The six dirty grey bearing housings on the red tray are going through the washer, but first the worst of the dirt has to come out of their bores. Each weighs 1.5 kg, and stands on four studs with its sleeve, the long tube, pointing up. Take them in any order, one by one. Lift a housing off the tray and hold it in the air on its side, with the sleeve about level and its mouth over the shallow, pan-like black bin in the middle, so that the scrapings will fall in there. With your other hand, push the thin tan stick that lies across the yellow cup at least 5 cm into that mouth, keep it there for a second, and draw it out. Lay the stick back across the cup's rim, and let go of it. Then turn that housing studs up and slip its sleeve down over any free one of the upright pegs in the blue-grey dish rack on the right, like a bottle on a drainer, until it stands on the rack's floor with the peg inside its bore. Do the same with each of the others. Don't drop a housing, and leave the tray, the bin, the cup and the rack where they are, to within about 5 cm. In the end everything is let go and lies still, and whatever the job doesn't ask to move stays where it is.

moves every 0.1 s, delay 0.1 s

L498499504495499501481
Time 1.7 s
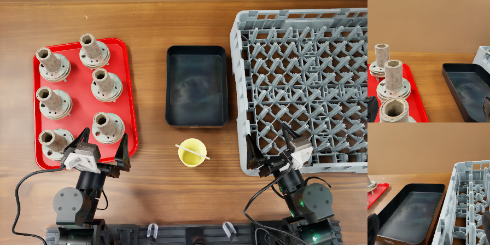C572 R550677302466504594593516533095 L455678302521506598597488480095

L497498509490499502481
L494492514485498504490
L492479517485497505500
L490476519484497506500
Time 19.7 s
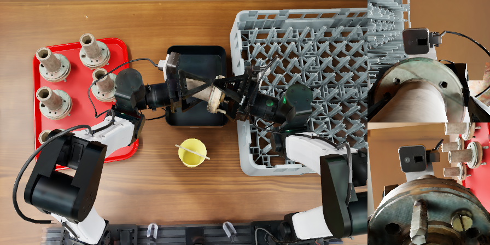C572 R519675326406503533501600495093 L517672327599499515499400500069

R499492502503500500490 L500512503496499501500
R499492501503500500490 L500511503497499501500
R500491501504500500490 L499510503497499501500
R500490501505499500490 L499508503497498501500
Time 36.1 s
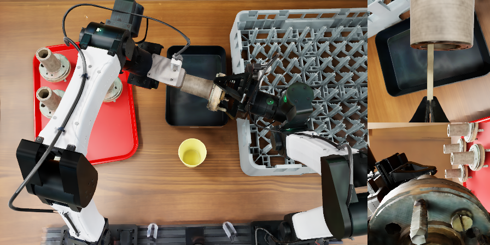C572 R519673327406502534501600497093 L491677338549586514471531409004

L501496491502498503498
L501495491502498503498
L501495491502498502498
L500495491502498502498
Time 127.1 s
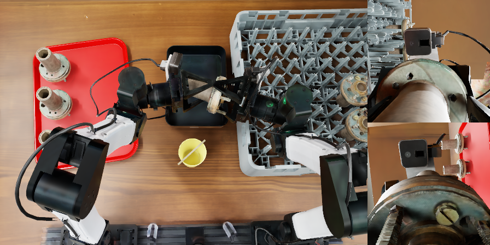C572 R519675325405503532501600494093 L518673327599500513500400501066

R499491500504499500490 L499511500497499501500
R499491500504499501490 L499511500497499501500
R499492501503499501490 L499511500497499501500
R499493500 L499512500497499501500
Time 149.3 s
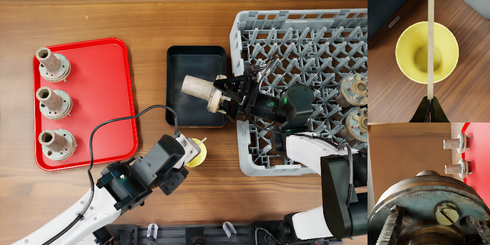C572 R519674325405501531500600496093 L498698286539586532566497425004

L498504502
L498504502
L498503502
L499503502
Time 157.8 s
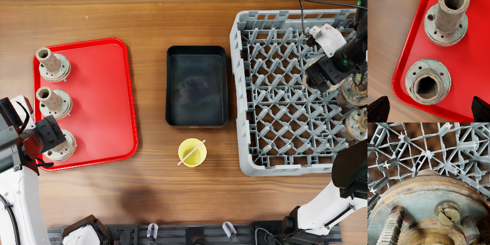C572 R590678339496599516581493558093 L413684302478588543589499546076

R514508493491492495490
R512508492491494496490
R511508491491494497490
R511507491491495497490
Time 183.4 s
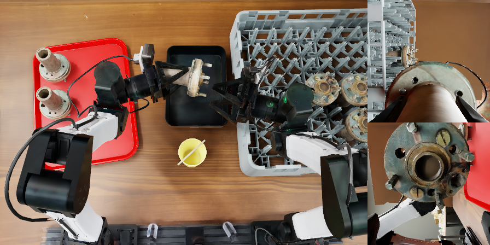C572 R518673323403501525501600498094 L503674338595501530500400503046

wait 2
R497500500 L504501497500501500490
R494500500 L509500494500503500490
R492500500 L515500491500504500490
R491501500 L518499490500505500490
R493501501499502500500 L519499489500505500490
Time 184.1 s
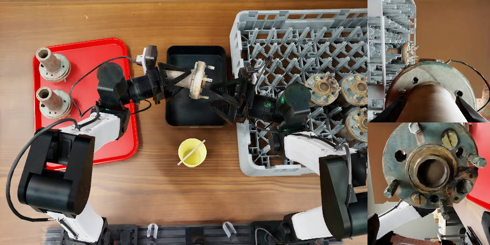C572 R516673322403501524501600498094 L506674336596502527501400503046

R494501502 L517499490500504500490
R499501505499504500500 L514499491500504500490
R502501506500504500500 L513499492500503500490
R506501507500504500500 L511499492500503500490
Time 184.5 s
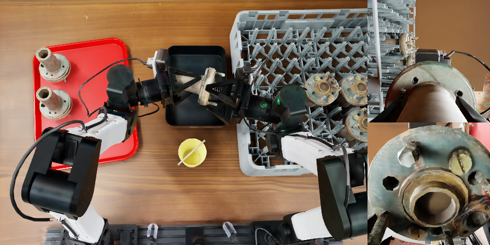C572 R514673323403501526501600497094 L511674332598502522501400503046

R509501507500504500500 L511499492500503500490
R508501506500504500500 L508499494
R509501507501504500500 L508499494500503500490
R510500507501504500500 L508499493500503500490
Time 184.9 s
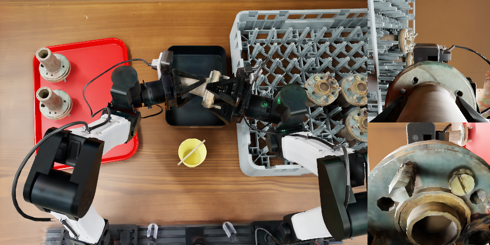C572 R514674323404502527501600496095 L514674331598502520501400503046

R511500508501505500500 L509499492500504500490
R513500509501505500500 L510500490500505500490
R514500509502505500500 L511500489500505500490
R513500509502505500500 L510500489500505500490
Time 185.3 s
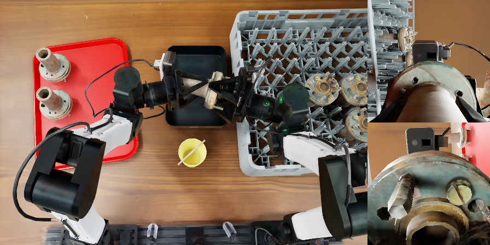C572 R516674324404502528501600495095 L515674330598501519501400503046

R511500508502505499500 L508500491500505500490
R509500508503505499500 L506500491500505500490
R508499508503505499500 L506500491500505500490
R506499506503504500500 L504500492500504500490
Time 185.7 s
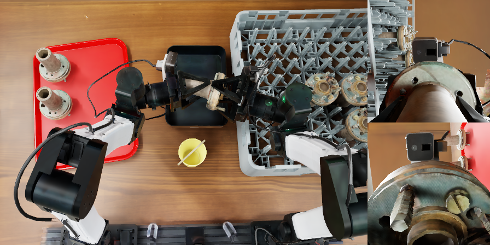C572 R518674325405502530501600494095 L516674329598501518501400503046

R505499504503503500500 L503500495500503500490
R504500503502502500500 L502500496
R504500503 L501501497
R504500503 L501501497
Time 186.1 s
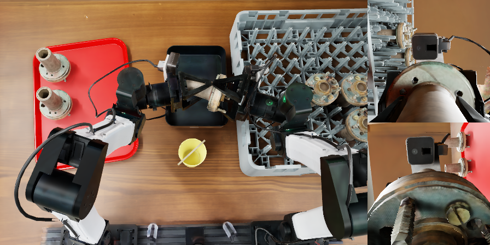C572 R518674325405502530501600495095 L517674328599501517501400502046

R503500503 L501501497
R503501503 L501501497
R503501503 L501501497
R502501503 L501501497
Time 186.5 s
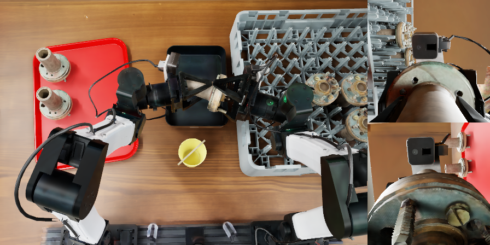C572 R518673325405502530500600496095 L517674328599501516501400502046

R502501502 L500501498
R501501502 L500501498
hold
hold
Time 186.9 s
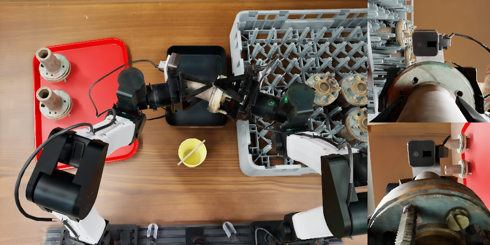C572 R519674326405501531500600497095 L517674328599501515501400502046

hold
R500500501500501500460
R500501501500500500460
R500500500500500500460
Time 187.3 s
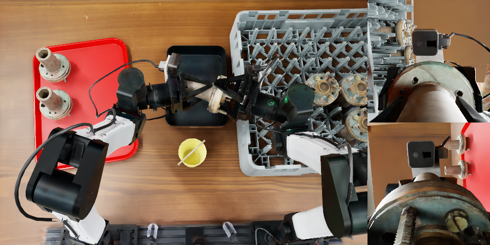C572 R519674326405502532501600497093 L517674327599501515501400502046

R499500501500500500460
R500500501500500500460
R500497501 L500503500500500500523
R499495500 L500506500500500500523
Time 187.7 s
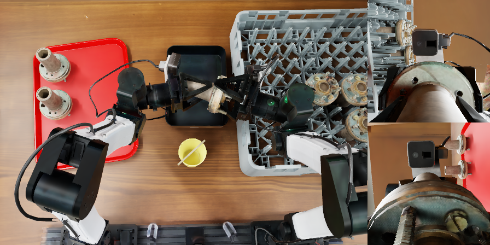C572 R519674326405502532501600497093 L517674327599501515501400502047

R500495500 L500506500500500500520
R499489498503499500490 L499510503497498501500
R499488498503499500490 L499510503497498501500
R499488498503499501490 L500510503497498501500
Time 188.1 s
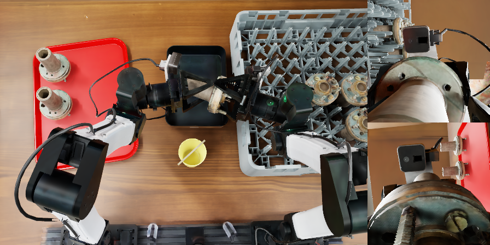C572 R519676326406503533501600494093 L518673327599500513500400500069

R499487498503499501490 L499509503498498501500
R499487498503499501490 L499509503498498501500
R499487498503499501490 L499509503498498501500
R499488498503499501490 L499508503498498501500
R499488498503499501490 L499508503498498501500
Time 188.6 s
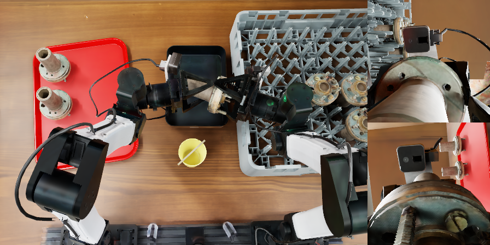C572 R519676326406504533502600493093 L518673327599500513500400500069

R499488498503499501490 L499508503498498501500
R498489497503498501490 L499509503498498501500
R498490496504497501490 L499509503497498501500
R497491496503497501490 L499509503497498501500
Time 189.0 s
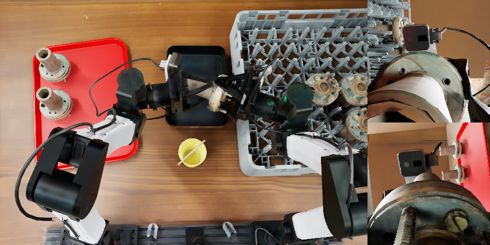C572 R520676328407504536502600493093 L518673327599500513500400500069

R497491495503496501490 L499509503497498501500
R497491495503496501490 L499508503497498501500
R497492495503496500490 L499507502498498501500
R497494496503496500490 L499505501
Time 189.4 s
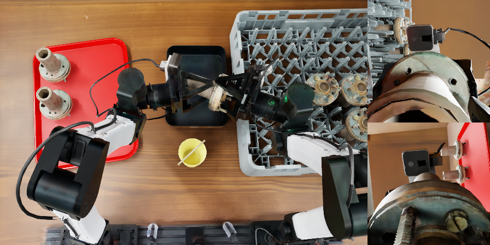C572 R520675327407503535501600494093 L518674327599500513500400500069

R498496498502498500490 L499504501
R498499500 L499504501
R499499502 L500504500
R500499503 L500504500
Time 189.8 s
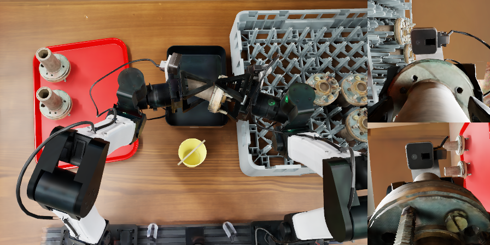C572 R520674326406503533501600495093 L518674327599500513500400501069

R500499503 L500503500
R500499503
R500499503
R500499503
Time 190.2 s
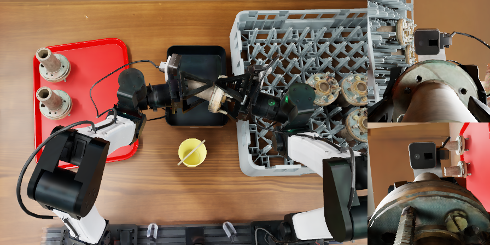C572 R520674326406503533501600495093 L517675327599501514500400502069

R500499503
R500499503
R500499502
hold
hold
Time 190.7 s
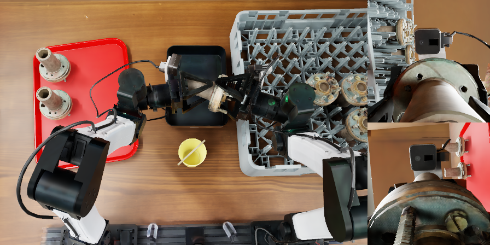C572 R520673326406503534501600495093 L517675327599501514500400502069

hold
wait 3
L492500500500500500523
L485500501500500500523
L479499499500500500512
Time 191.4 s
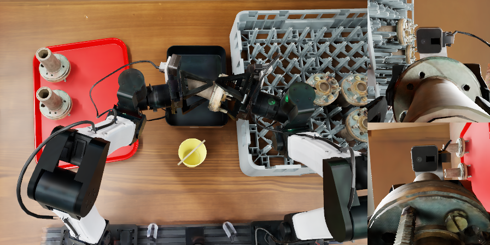C572 R520673327406502534501600496093 L517675327599501514501400502085

L472496499
L468494491502497499500
L467489483503495499500
L469485477506494501500
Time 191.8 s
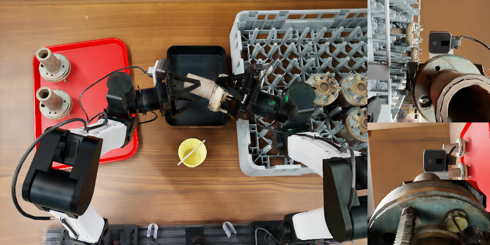C572 R520673327406502534501600496093 L509679326598503519502400507091

L471485476508494502500
L477488476513496509500
L483493476517498514500
L487491476525499518500
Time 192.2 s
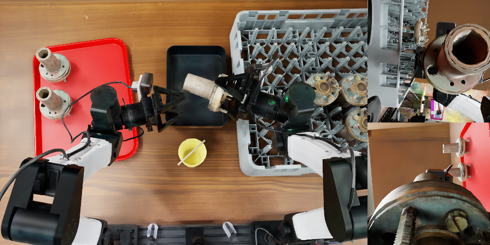C572 R520673327406502534501600496093 L501680318597510524508401511091

L487491479531500520500
L488495480531499521500
L490497482531500521500
L493500484529501522500
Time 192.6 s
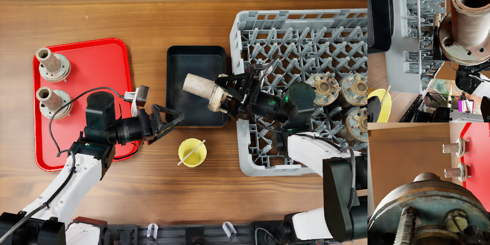C572 R520673327406502534501600496093 L497682308593527525529404497091

L496502485527503522500
L498502488525506522500
L498502491523508522500
L500499495523509521500
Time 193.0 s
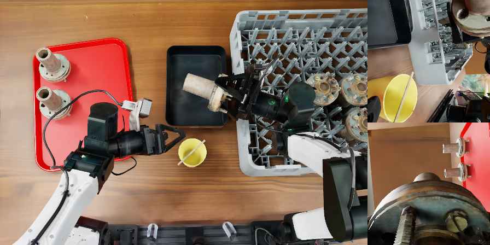C572 R520673327406502534501600496093 L496687300586544526549415480091

L501491500525511520500
L502487501525511520460
L502487501525511520460
L503489501524510519460
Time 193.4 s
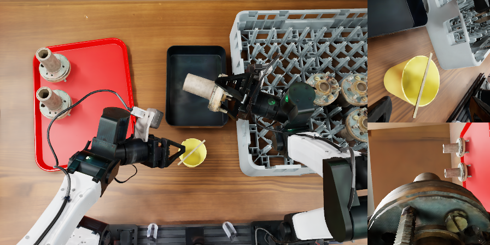C572 R520673327406502534501600496093 L496692295577560522564432463062

L502490502523510519474
L502491502521509519485
L502491502521509519500
L503490503521508519500
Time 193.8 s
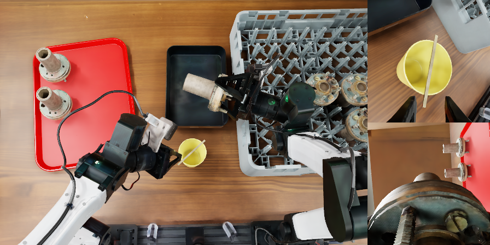C572 R520673327406502534501600496093 L496695290565573521570454446027

L503489503520507518500
L502486508517504512500
L501485509516503510500
L502485508514503508500
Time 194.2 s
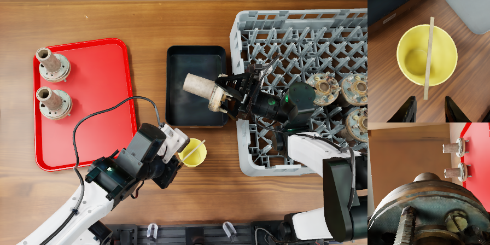C572 R520673327406502534501600496093 L497698287552582524570475433027

L504485506513504508500
L504484507512503506500
L505485506512503506500
L505487505511503507500
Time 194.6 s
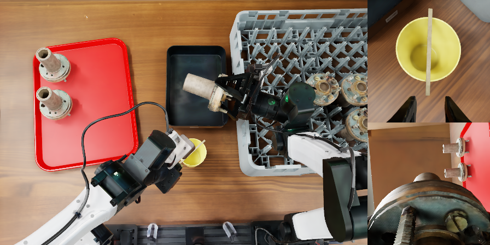C572 R520673327406502534501600496093 L497699286544586527568489427027

L505486506510501505500
L505485509508500501500
L505484510506498499500
L506484509505499497500
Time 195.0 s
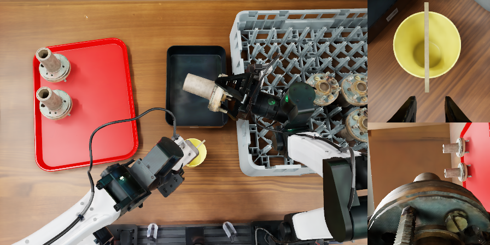C572 R520673327406502534501600496093 L496700285538587531566498425027

L506484509504499497500
L507484508504499497500
L506487506503499497500
L503493503
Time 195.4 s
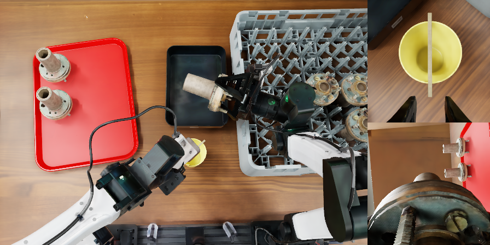C572 R520673327406502534501600496093 L497698286539586533566499425027

L501496501
L501497501
L501497501
hold
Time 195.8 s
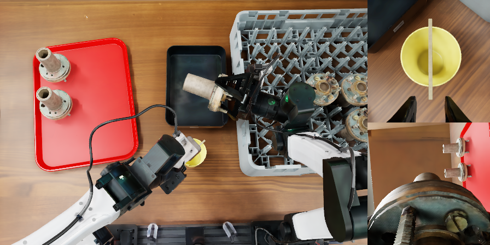C572 R520673327406502534501600496093 L498697287539585534566500425027

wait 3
L498508499498500502500
L497515499496499504500
L496516498496499504500
L496520498495499505500
L497520499495499505500
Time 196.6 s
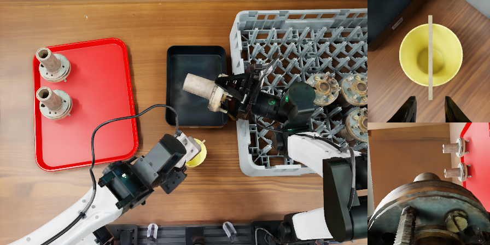C572 R520673327406502534501600496093 L498698287538587533566500425027

L497522499495499505500
L497518499496500504500
L497517499496500504500
L497518498496500504500
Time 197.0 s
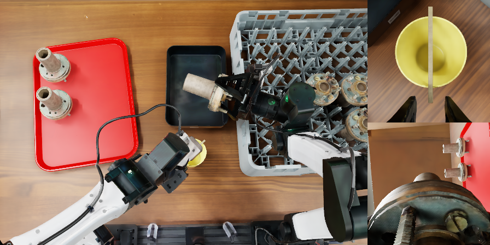C572 R520673327406502534501600496093 L498702287535589530566499425027

L498518499496500504500
L498517499496500504500
L498515499497500503500
L498511499498500502500
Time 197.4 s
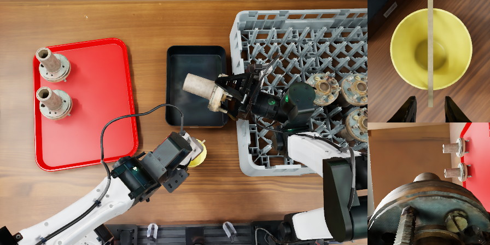C572 R520673327406502534501600496093 L498705287532591528566499425027

L498509499
L497509498
L497509498
L497509498
L497508498
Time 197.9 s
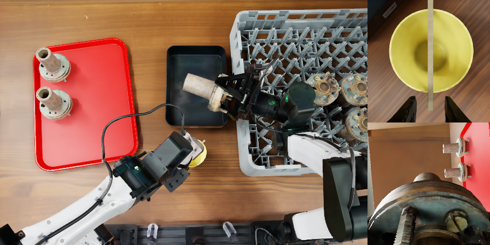C572 R520673327406502534501600496093 L498705287532591528566499425027

L496507497
L496506497
L497505497
L498504498
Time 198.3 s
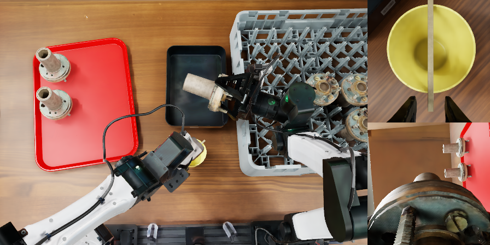C572 R520673327406502534501600496093 L498706287531591527566499425027

L499502499
hold
hold
hold
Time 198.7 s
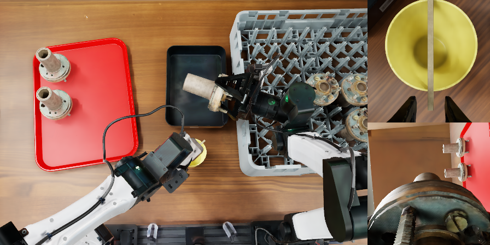C572 R520673327406502534501600496093 L497707286531591526566499425027

L500500500499500500473
L500500500500500500473
L500500500500500500493
hold
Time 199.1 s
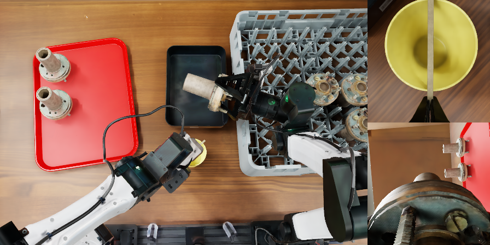C572 R520673327406502534501600496093 L497707286531591526566499425004

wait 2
L500491500502500498498
L500483500504500495498
L498472502507501493498
L495465504508502492498
L486469514507507495498
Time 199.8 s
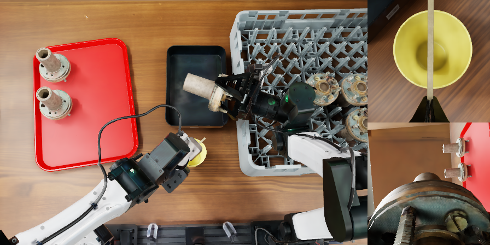C572 R520673327406502534501600496093 L497702287534589530567500426004

L481473523506513499498
L486476523506516500498
L490472526508521500498
L488474527507523501498
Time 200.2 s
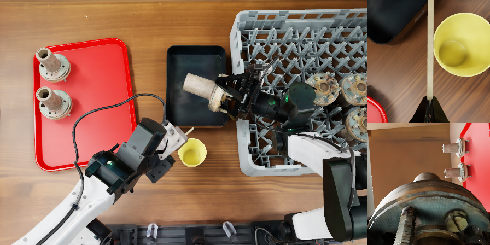C572 R520673327406502534501600496093 L488697294535588531564502423004

L487475528507522501498
L488474529508524501498
L487473530509525501498
L488474529509524501498
